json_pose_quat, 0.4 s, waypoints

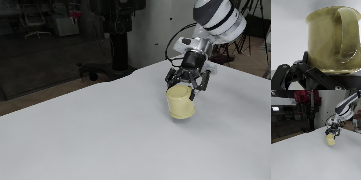R 567 -4 99, -22 73 -65, -97 -13 18, 86. Camera 288 402 421, 67 -52 -52, -62 -78 -2
{"arm": {"position": [0.567, -0.004, 0.099], "rotation": [0.206, -0.660, 0.625, 0.363], "gripper": 0.086}}

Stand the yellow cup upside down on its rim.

{"arm": {"position": [0.583, -0.007, 0.085], "rotation": [0.278, -0.688, 0.540, 0.398], "gripper": 0.045}}
